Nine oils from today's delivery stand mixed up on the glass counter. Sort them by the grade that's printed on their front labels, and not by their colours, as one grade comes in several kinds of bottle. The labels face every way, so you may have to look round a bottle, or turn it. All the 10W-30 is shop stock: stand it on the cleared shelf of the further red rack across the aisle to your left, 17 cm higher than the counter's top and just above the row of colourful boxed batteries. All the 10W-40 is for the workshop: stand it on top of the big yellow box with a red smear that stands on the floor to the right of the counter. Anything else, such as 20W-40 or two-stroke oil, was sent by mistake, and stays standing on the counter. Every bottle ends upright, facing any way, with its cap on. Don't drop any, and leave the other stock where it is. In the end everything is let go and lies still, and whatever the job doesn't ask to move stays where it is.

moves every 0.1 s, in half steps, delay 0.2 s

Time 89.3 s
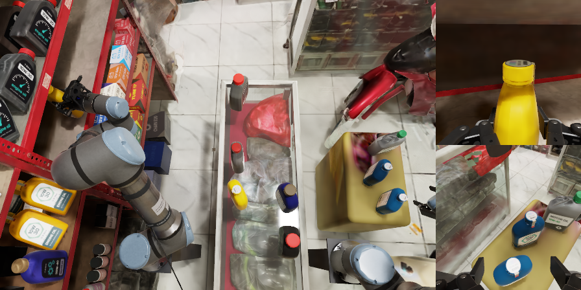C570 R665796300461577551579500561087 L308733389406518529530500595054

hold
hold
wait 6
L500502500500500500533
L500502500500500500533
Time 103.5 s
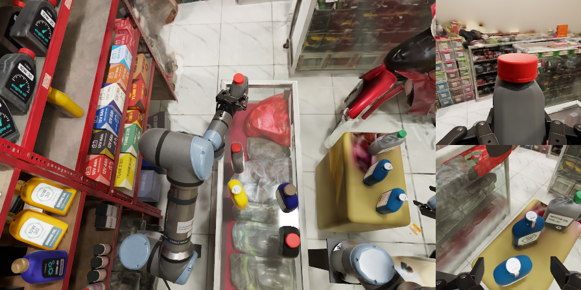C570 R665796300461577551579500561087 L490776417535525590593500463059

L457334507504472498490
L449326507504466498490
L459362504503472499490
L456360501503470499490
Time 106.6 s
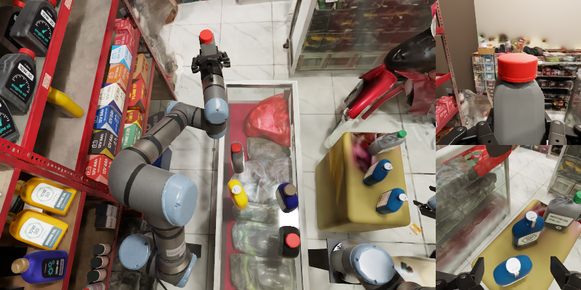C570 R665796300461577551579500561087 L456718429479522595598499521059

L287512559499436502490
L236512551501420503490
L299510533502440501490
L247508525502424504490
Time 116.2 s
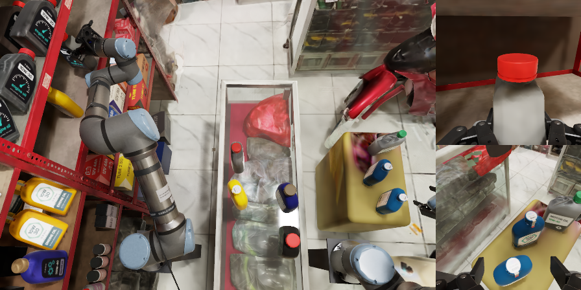C570 R665796300461577551579500561087 L310734451407524529529500596059

L500508500
L500506500
L500506500
L500506500
L500506500498500499529
L500506500498500499529
L500506500498500499529
L500506500498500499529
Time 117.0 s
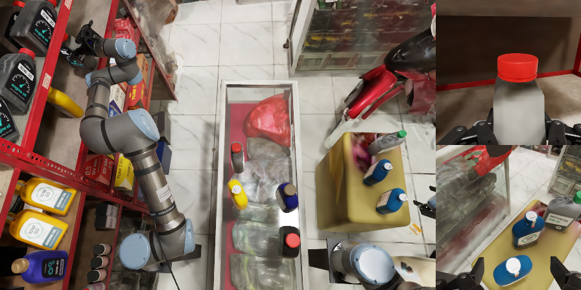C570 R665796300461577551579500561087 L310734451407524529529500596059

L512506496498500499529
L522496493500500500515
L533490491
L541480489
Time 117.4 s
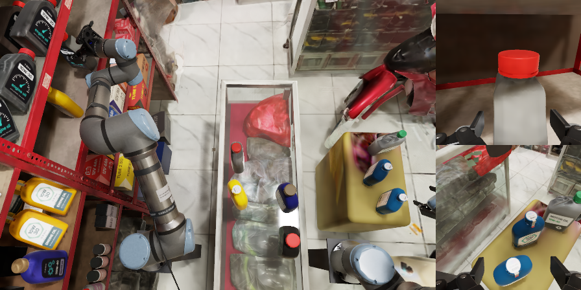C570 R665796300461577551579500561087 L310736451407525528529500596087

L544472489
L545470487
L545470487
L572450479
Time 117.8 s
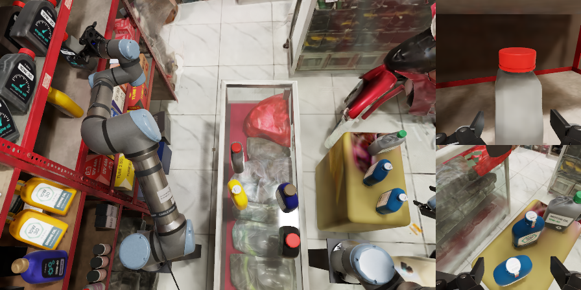C570 R665796300461577551579500561087 L315735450407525528529501596087

L598430470
L620414465502508501500
L631406463502516501500
L615414469502530501500
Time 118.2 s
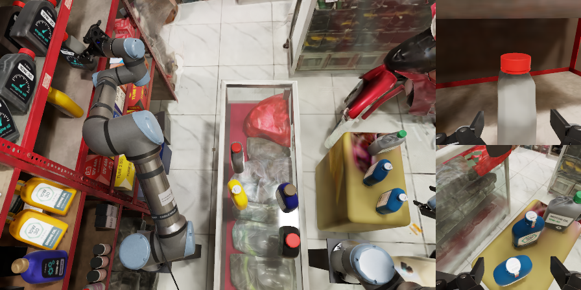C570 R665796300461577551579500561087 L324730447407525528529501596087

L595428477502544501500
L578440485503554502500
L567446490502560504500
L562450491504564505500
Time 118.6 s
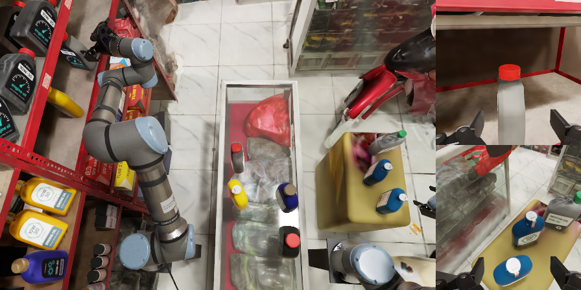C570 R665796300461577551579500561087 L337721444412524541542500591087

L557452490504564505500
L556452489504566505500
L556454489505566503500
L554454491503564502500
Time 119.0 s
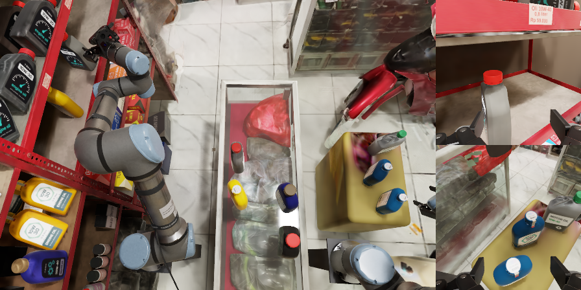C570 R665796300461577551579500561087 L343717443423523560562500579087

L554456491503562502500
L547460491503554502500
L540466491503544502500
L527474492503530502500
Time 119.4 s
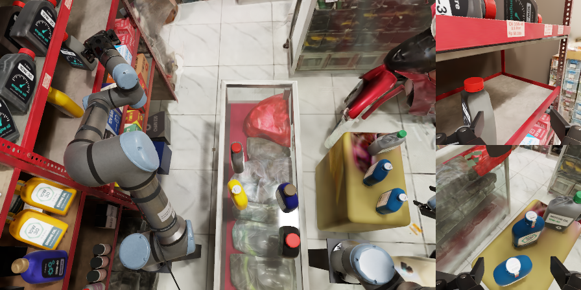C570 R665796300461577551579500561087 L350713443444522580582500557087

L518480495503518502500
L509484497502510501500
L504488498
L502488497
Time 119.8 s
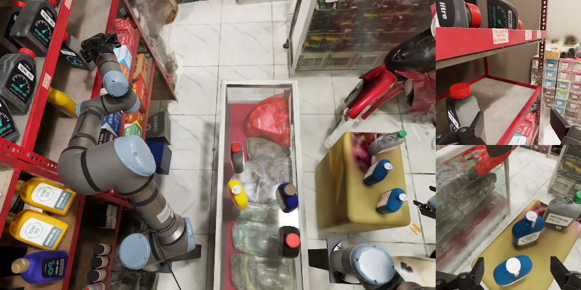C570 R665796300461577551579500561087 L353711442454521586588500547087

L501490498
L501492498
L501494498
hold
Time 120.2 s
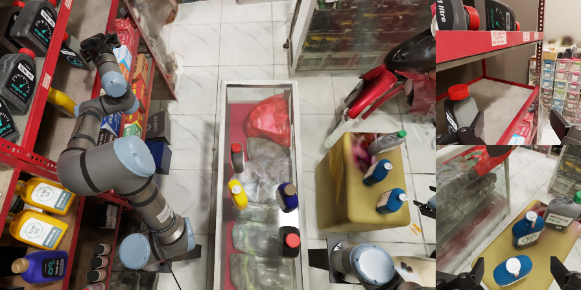C570 R665796300461577551579500561087 L353710442455521587589500546087

hold
hold
hold
hold
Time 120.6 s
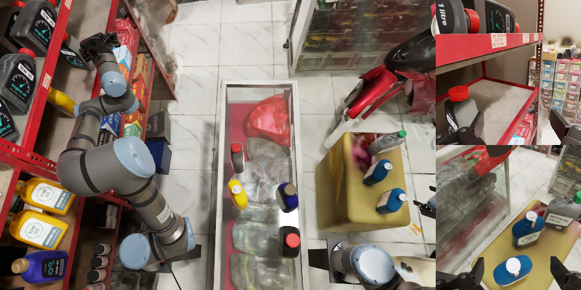C570 R665796300461577551579500561087 L353709442455520587589500546087

L503502502
L511504505503504499500
L526506508504510498500
L546510514507518497500
L567516519508528496500
L588518520509536494500
L609520521513542492500
L630520515514550490500
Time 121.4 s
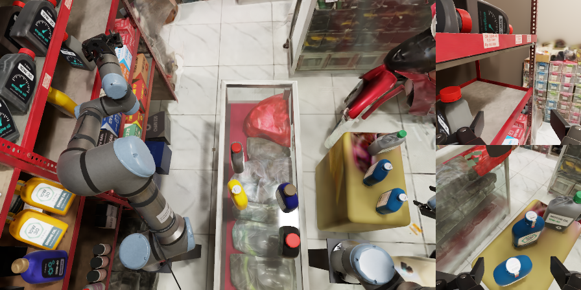C570 R665796300461577551579500561087 L358709443461518590592498540087

L649522509516556491500
L668522498517562490500
L685524483518568491500
L701524467518574491500
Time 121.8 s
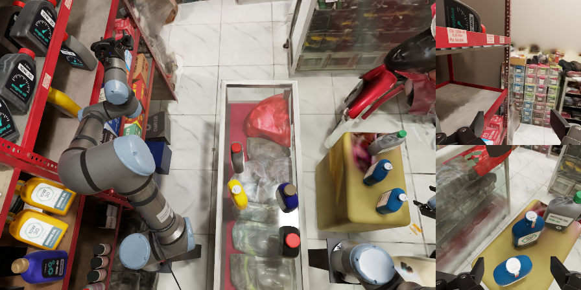C570 R665796300461577551579500561087 L375711445483513598598492518087

L713526446517580492500
L723528424517584492500
L730532399516588494500
L732536374515590496500
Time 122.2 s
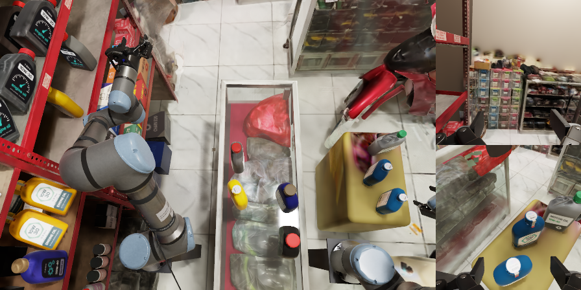C570 R665796300461577551579500561087 L399714441514506599598488487087

L677530395511570498500
L673536376510572500500
L672542353511574502500
L682550324511582502500
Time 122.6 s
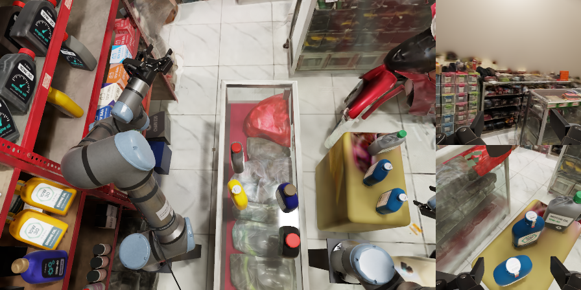C570 R665796300461577551579500561087 L424717428546499589588489454087

L643542353508566503500
L642550333508570506500
L636558312507572507500
L637570283508580510500
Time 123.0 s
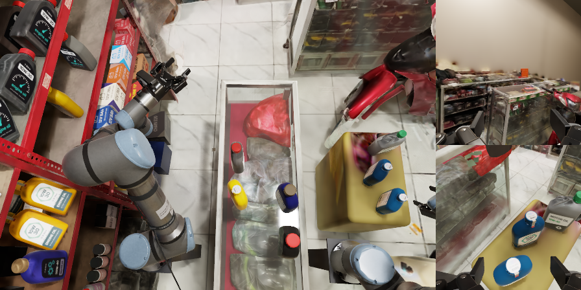C570 R665796300461577551579500561087 L443722410571496571570492429087

L605558323504564508500
L597566307505566511500
L587572296504568512500
L580584274504574515500
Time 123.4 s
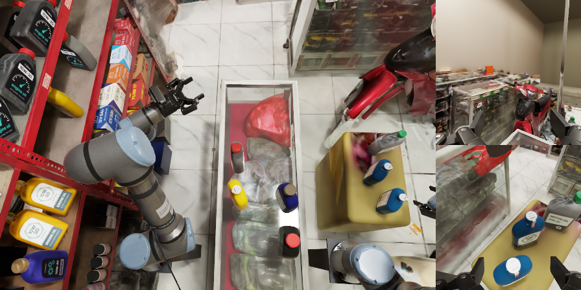C570 R665796300461577551579500561087 L457728389587497550549496413087

L571592259503578517500
L550574312503560514500
L537576313502558516500
L526578315500556517500
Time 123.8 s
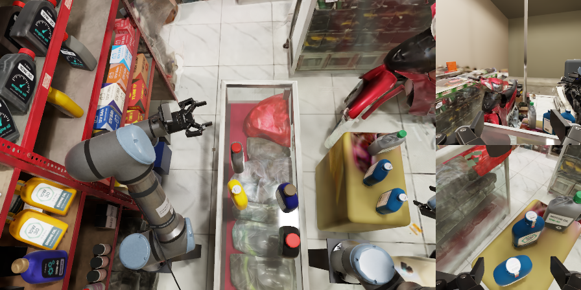C570 R665796300461577551579500561087 L468738360598503519519500402087

L516582308502558518500
L507586307501558520500
L499584316501556520500
L492578333501552520500
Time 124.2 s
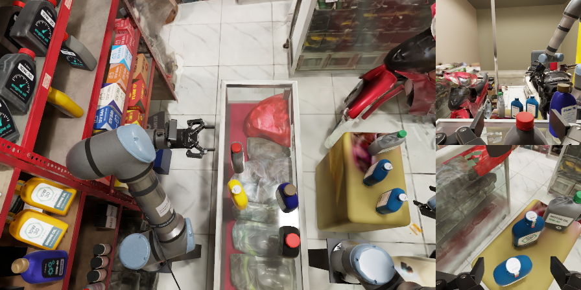C570 R665796300461577551579500561087 L471746342600508499499502400087

L488570354500546517500
L485560379500538514500
L486548406501530513500
L488534432500522510500
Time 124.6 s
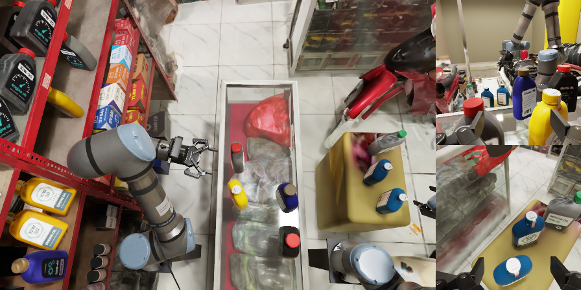C570 R665796300461577551579500561087 L470756319595517475475501403087

L493522457501514506500
L495514475501508503500
L497508486
L500506493
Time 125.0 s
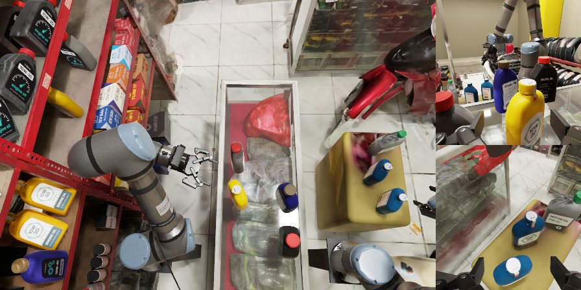C570 R665796300461577551579500561087 L469760312592521468467500406087

L499504497
hold
hold
hold
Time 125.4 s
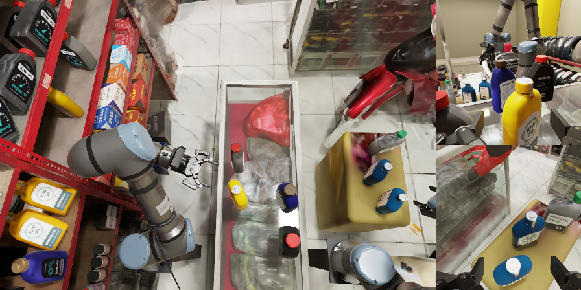C570 R665796300461577551579500561087 L469760311592521467466500406087

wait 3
L510500492499500497481
L518498483496500495481
L522498481497500493481
L528498476496500492490
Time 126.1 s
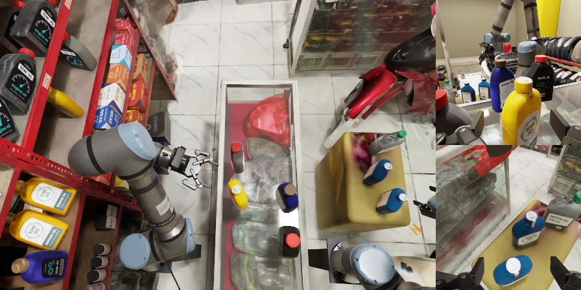C570 R665796300461577551579500561087 L469760310592520466466500406087

L531498472495500489487
L528498476495500489500
L531498472495500489500
L533498472495500489500
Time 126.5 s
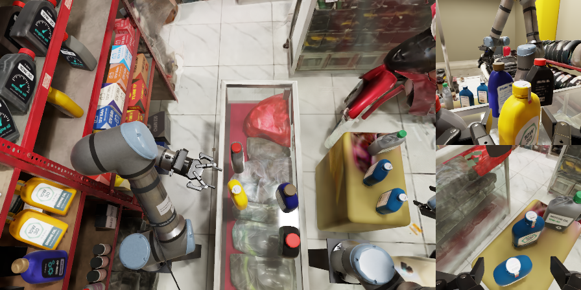C570 R665796300461577551579500561087 L473760307593516466465500406068

L531500475497500491500
L534500475497498491500
L534500475497498491500
L533500476497498491500
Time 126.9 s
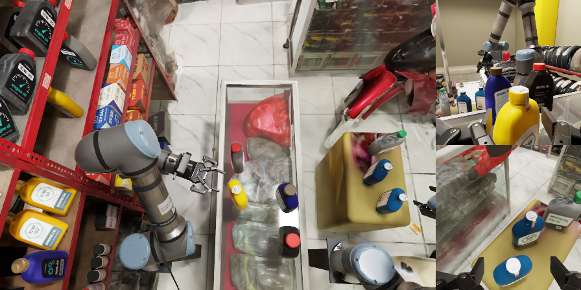C570 R665796300461577551579500561087 L476760304593512466465500406068

L532498478497500493500
L531498482
L530498484
L529500486
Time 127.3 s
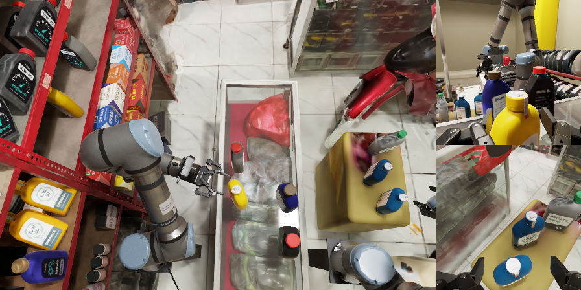C570 R665796300461577551579500561087 L480760302594509466466500406068

L521500490
L518500491
L517500492
L517500492
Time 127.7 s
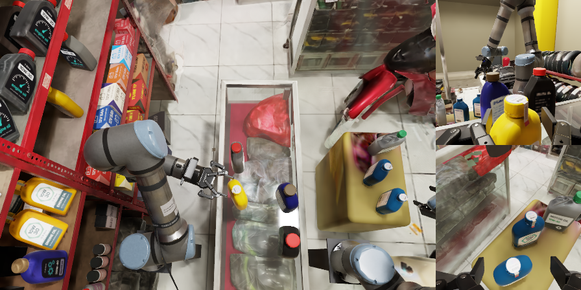C570 R665796300461577551579500561087 L483760300594508465465500406068

L519500493
L517500492
L516498494
L515498496
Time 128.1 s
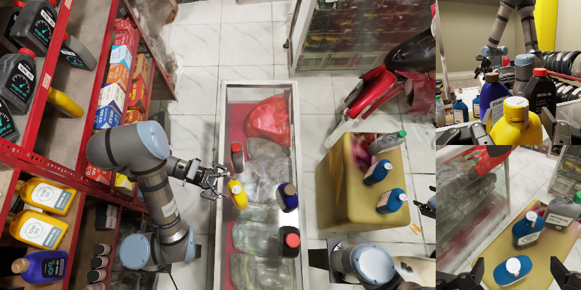C570 R665796300461577551579500561087 L485760299593508465465500406068

L512498496
L509498497
L509500497
L509500497
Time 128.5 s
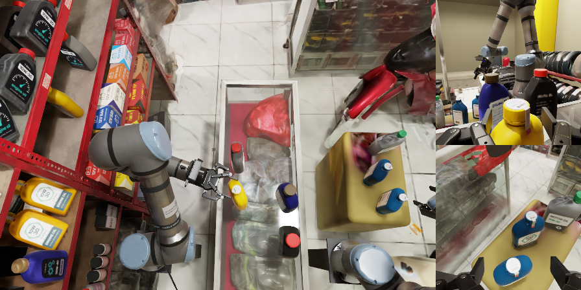C570 R665796300461577551579500561087 L487760299593508465465500406068

L509500497
L509500497
L509500497
L507498497
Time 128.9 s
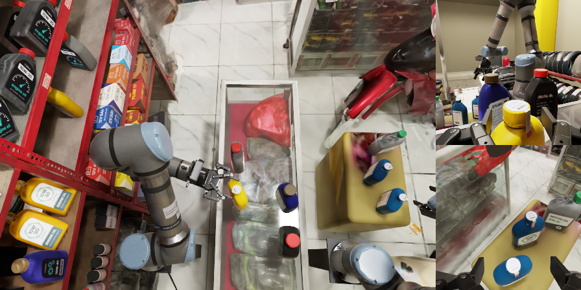C570 R665796300461577551579500561087 L488760298593508465465500406068

L507498497
L507498497
L508500498
L509500497
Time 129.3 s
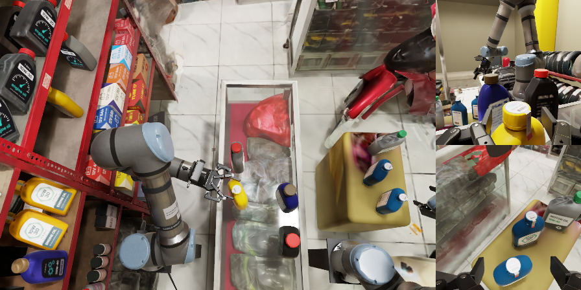C570 R665796300461577551579500561087 L489760298593508465465500406068

L509500497
L508500498
L506498499499498497460
L503498499499498497460
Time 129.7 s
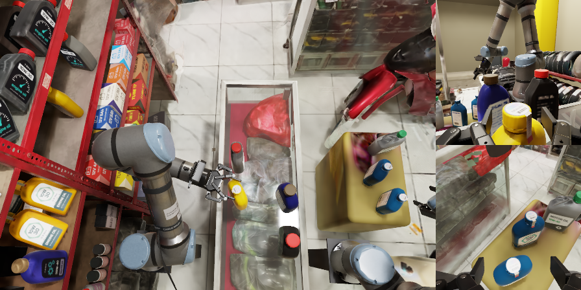C570 R665796300461577551579500561087 L490760297593508465465500406068

L503498499498498499460
hold
L500500500500500500460
L500500500500500500460
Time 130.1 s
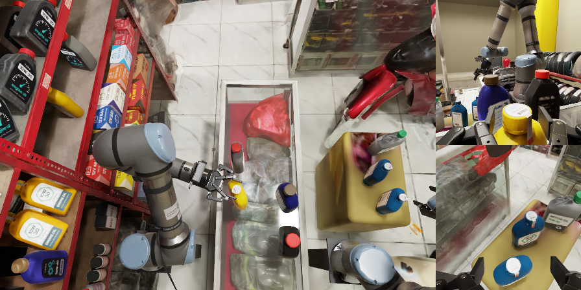C570 R665796300461577551579500561087 L491760297594507466466500406046

L500500500500500500462
L500500500500500500462
L500500500500500500462
hold
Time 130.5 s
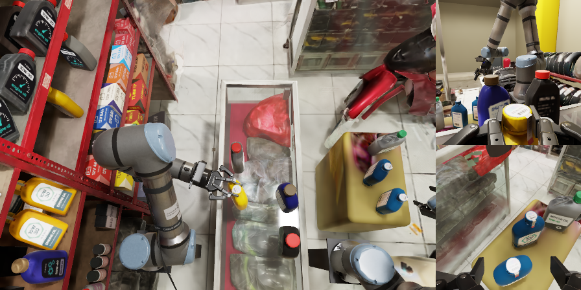C570 R665796300461577551579500561087 L491760297594507466466500406038

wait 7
L500480500
L500460500
L500420500
L500388500
L500360500
L500340500
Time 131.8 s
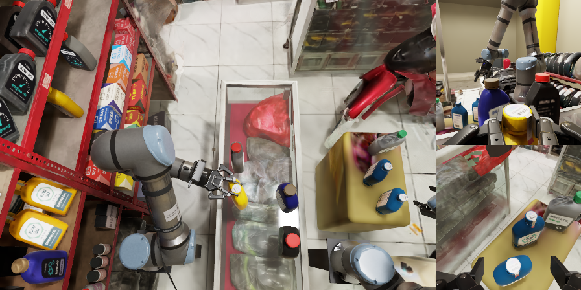C570 R665796300461577551579500561087 L491756297594507466466500406038

L499330497
L499324497
L499328497
L499332497
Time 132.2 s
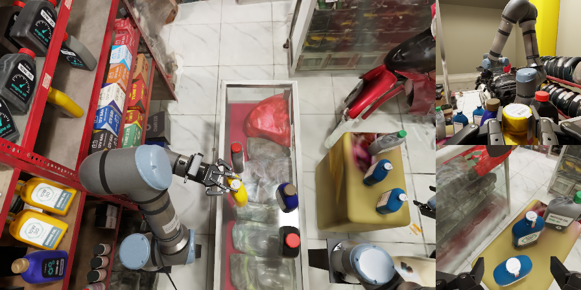C570 R665796300461577551579500561087 L491735298594507466466500406038

L499358497
L499380497
L499418497
L499448497
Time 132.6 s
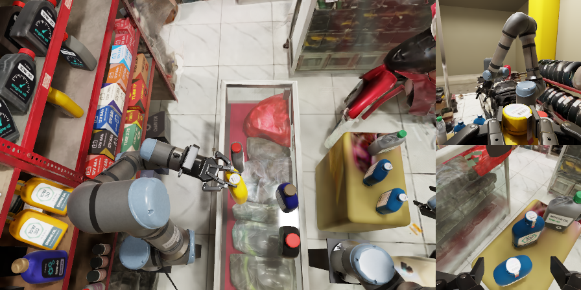C570 R665796300461577551579500561087 L491717298594507466466500406038

L499472497
L500486500
L500494500
hold
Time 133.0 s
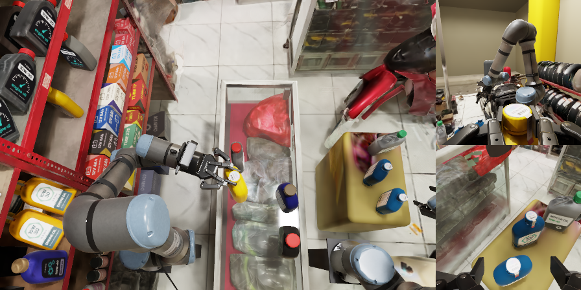C570 R665796300461577551579500561087 L491710297594507466466500406038

hold
L500506500
L500506500
L501500506500498500490
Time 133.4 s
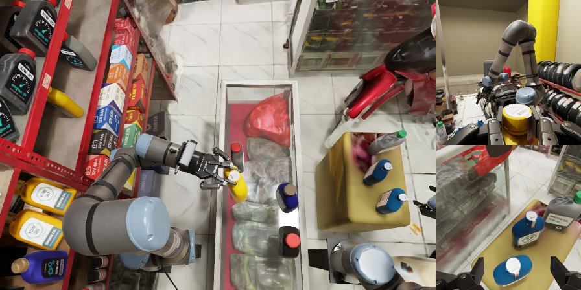C570 R665796300461577551579500561087 L491710297594507466466500406038

L503488524499488497490
L505470554499472494490
L504450590498454492490
L498432624498436489490
